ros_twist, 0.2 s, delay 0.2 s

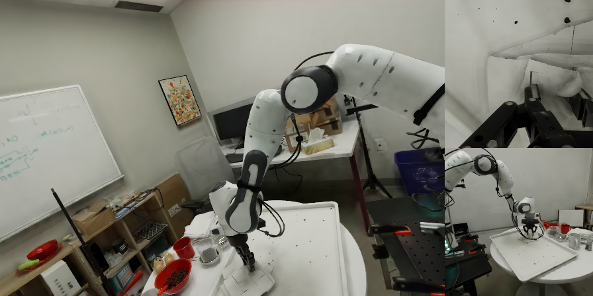R 639 -64 41, 0 0 -100, -70 71 0, 37. Camera 301 557 653, 39 -90 -21, -89 -31 -34

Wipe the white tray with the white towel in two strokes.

twist: {linear: {x: -0.005, y: -0.031, z: 0.058}, angular: {x: 0.00, y: 0.00, z: 0.08}}
gripper: {position: 0.000}
